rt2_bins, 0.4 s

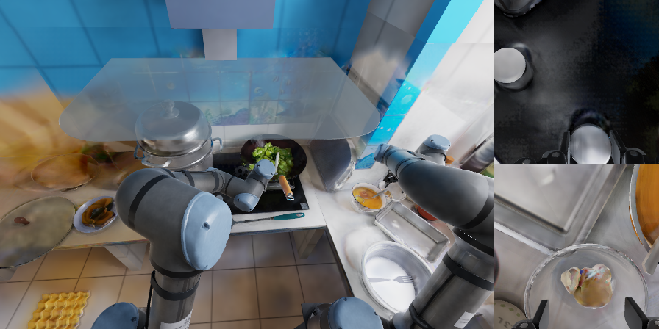R 528 -748 291, 6 -3 -100, 45 89 0, 72. L 517 -20 239, 23 26 -94, 74 -67 0, 40. Camera -73 -4 1109, 68 -4 -73, -3 -100 3

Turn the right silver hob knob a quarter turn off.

0 55 157 154 131 136 205 156 128 128 128 127 127 60 255
